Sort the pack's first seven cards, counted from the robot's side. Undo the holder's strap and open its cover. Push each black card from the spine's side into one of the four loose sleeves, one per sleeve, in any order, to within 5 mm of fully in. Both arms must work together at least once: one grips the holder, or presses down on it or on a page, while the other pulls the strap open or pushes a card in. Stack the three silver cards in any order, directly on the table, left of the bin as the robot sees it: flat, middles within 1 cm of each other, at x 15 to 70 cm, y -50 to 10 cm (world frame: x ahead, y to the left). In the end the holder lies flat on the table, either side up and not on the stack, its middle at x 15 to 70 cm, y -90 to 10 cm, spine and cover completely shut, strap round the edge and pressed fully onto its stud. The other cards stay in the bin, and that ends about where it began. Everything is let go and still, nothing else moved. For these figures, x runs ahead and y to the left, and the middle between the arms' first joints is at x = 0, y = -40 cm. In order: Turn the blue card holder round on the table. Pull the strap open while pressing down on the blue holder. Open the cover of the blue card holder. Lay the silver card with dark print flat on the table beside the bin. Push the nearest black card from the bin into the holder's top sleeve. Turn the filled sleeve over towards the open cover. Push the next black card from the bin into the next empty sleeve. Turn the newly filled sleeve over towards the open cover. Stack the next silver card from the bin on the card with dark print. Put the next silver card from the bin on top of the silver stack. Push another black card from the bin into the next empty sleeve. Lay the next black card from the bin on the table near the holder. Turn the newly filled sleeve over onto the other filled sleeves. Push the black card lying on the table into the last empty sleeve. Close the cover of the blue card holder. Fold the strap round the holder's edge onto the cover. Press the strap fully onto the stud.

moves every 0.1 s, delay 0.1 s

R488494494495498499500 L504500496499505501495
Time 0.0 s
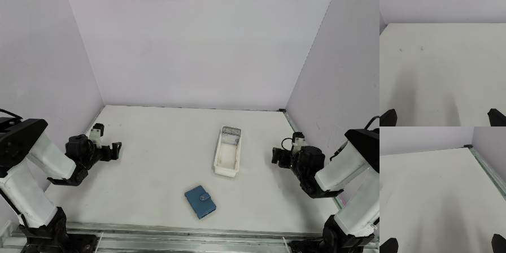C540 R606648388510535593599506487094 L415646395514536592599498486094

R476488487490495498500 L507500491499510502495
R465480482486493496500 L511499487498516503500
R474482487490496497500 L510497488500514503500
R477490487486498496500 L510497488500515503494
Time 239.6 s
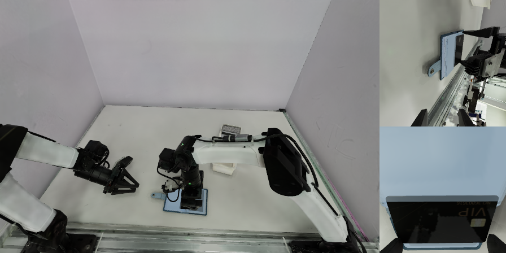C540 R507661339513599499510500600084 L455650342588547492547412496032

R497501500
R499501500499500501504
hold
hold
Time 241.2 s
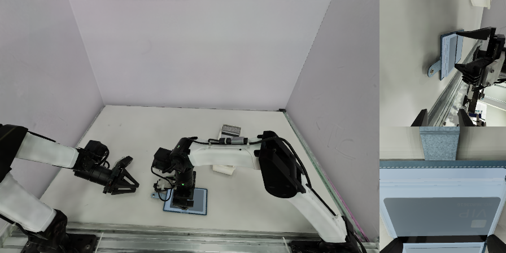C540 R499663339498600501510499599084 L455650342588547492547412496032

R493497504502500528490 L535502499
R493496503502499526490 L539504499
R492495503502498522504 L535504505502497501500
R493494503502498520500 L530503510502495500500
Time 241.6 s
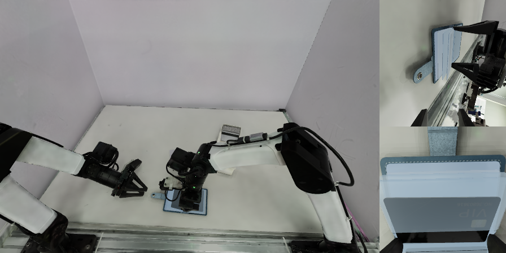C540 R500664339474597503512500599084 L466651339587547487547412495032

R494493504502498519490 L525504511502494500500
R494494504502498518490 L521504509502495500500
R494493504503498516504 L518503507502495501500
R494493504503497513500 L513502507502496500500
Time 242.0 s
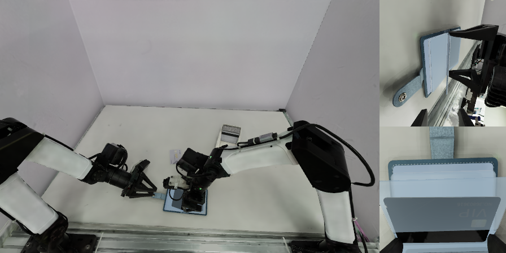C540 R499664339462592504513501599084 L472652340587547488547412496032

R496493504503498513490 L511502506502496500500
R497493503503498513490 L510503506502497500500
R497493503503498514504 L511503504502497501500
R498493503503498514500 L512503503502498501500
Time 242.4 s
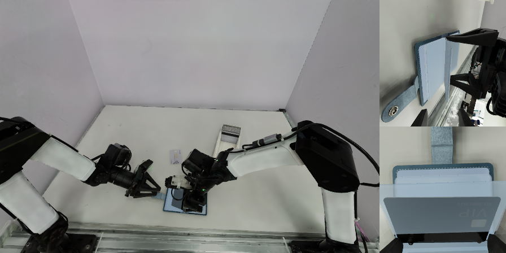C540 R499664339454589505512501599084 L475653340587547489547412497032

R498493503503498513490 L511501504503498500500
R499493503503498510490 L509501505503498500500
R499494503502499507504 L506500507503497500500
R500494503502499505500 L505499506503498500500
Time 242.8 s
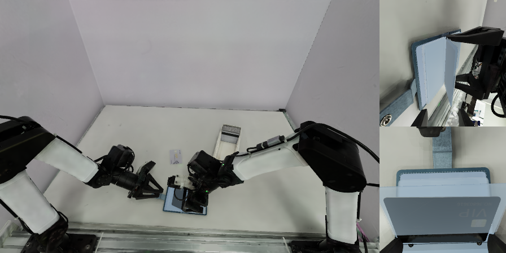C540 R498663339447584505512501599084 L476654339587548489548412498032

R500494503502499504490 L504499506503498500500
R501494503502499503490 L504499505503498500500
R501494503502499503504 L504499505503498499500
R501494503502499503500 L503499505
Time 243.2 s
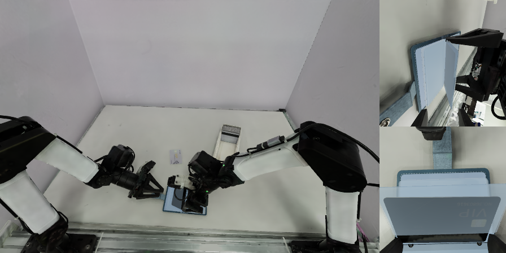C540 R498663339446584505512502599084 L477654340587548490548412497032

R501494503502499503490 L502499504
R501494503502499502490
R501494503502499502504
R501494503
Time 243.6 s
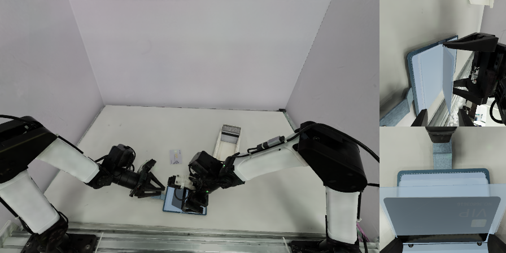C540 R498663339445584505511502599084 L478653341588547493547412496032

R501494503502499502490 L499501498
R501494503 L499501498
R501494503502499502504 L499501498
R501494503 L499501498
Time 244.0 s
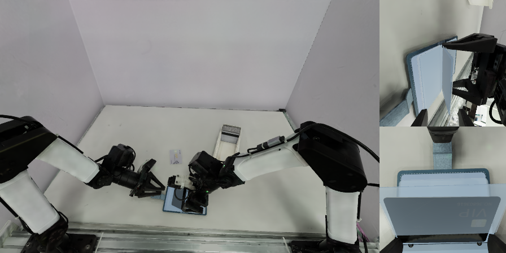C540 R498663339445584505511501599084 L478653341588547493547412496032

R501494503502499502490 L499501498
R501494503 L499501498
R501494503502499502504 L499501498
R501494503
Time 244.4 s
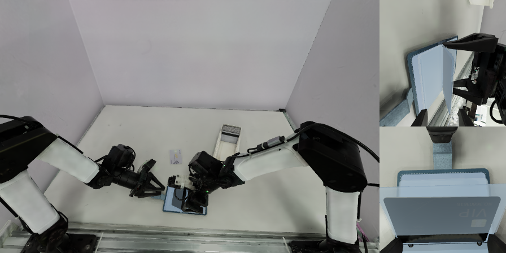C540 R498663339445584505511501599084 L477653341588548492547412496032

R501494503502499502490
R502494503
R502494503502499501504
R502494503 L509501498
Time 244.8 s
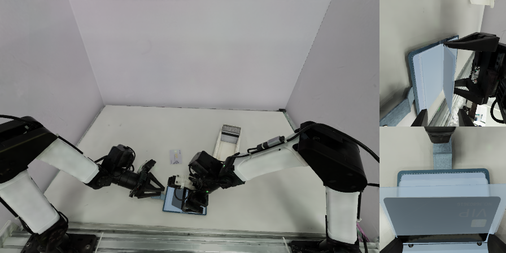C540 R498663339445583505511501599084 L477654341588548492548412496032

R501494503502499501490 L519502497500499500500
R502494503 L525502498
R501494503502499501504 L527501502501497500500
R502494503 L526498509502496499500
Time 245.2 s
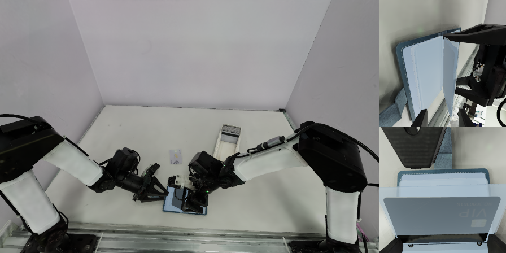C540 R498663339445583505511501599084 L483656336586549489549413498032

R502494503502500501490 L527496513503495498500
R502494503 L527496515503496498500
R502494503502500501504 L525498514503496498500
R502494503 L521498513503497497500
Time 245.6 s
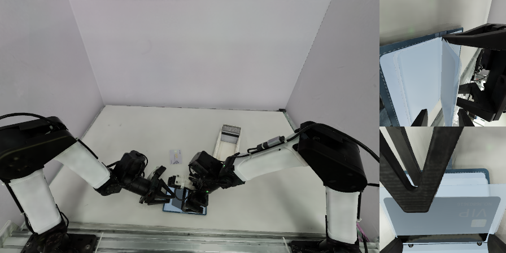C540 R498663339445583505511501599084 L488658336586550489550413498032

R502494503502500501490 L519497512504497497500
R502494503 L514497511504497497500
R502494503502500501504 L511498511503497498500
R502494503 L508500510503497498500
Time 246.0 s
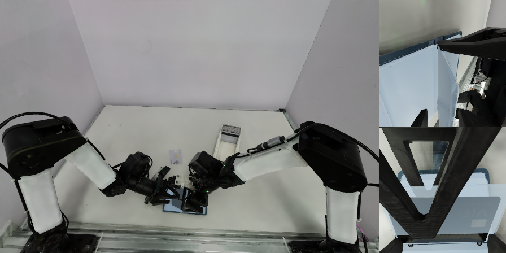C540 R498663339445583505511501599084 L491658337587549490549413497032

R501494503502499501490 L506502510502497499500
R502494503 L505503509502498499500
R502494503502499501504 L504505508
R500493503 L503505508
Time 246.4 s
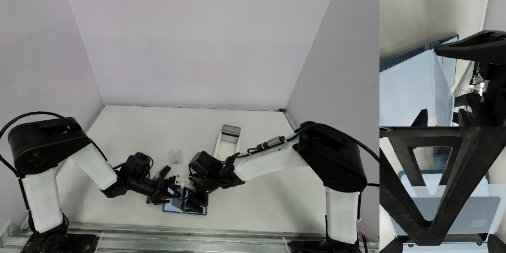C540 R498663339445583505511501599084 L492658338588547491546411496032

R498492502501499501490 L502505507
R496491502 L501505506499498502500
R495489502501500501504 L501505506499497503500
R495489502 L501505506499497503500
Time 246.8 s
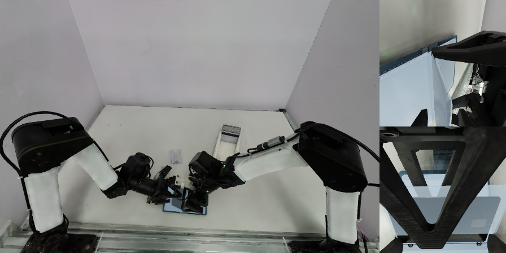C540 R498663339445583505510501599084 L493658338588546492546411495032

R495489503501500501490 L501505505499498503500
R495489503 L500505504499498502500
R495489503501500501504 L499505502
R495489503 L497505500
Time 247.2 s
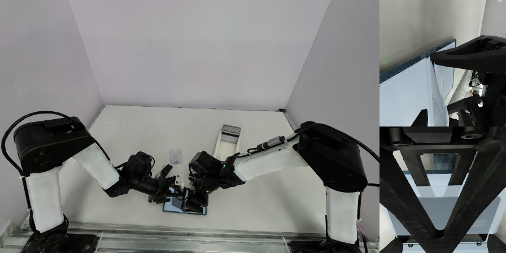C540 R498663339445583505510501599084 L494658339588546492546411496032

R495489503501500501490 L497505500
R495490503 L497504500
R495490503501500502504 L497504500
R494490503 L498504499
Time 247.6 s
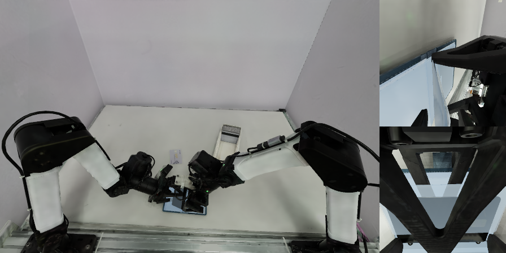C540 R498663339447584505511501599084 L494659339588546492546411496032

R494491503501500503490 L498504499
R494492503501500503490 L498504499
R495493502501500503504 L497504500
R496494502 L497504500
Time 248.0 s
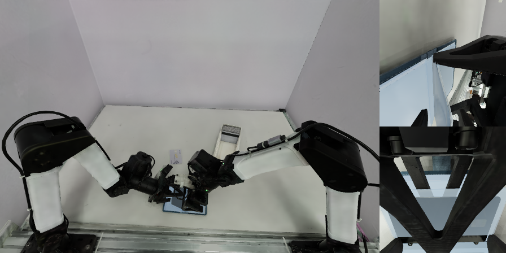C540 R498662339446584505510501599084 L494659339588546492546411496031

R496494501501500503490 L497504500
R496495501 L497504499
R497496501501500502504 L498504499
R497496501 L498504499
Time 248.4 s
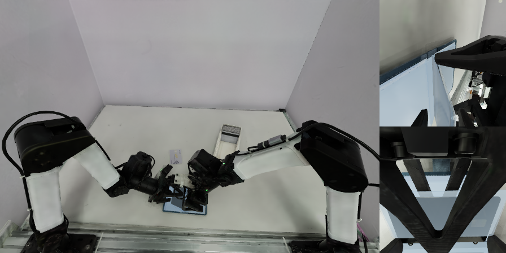C540 R498662340446584505510500599084 L494659339588546492546411496031

R497496501500500502490 L497504499
R497496501 L497504500
R497496501500500502504 L497504500
R497497501 L497504499
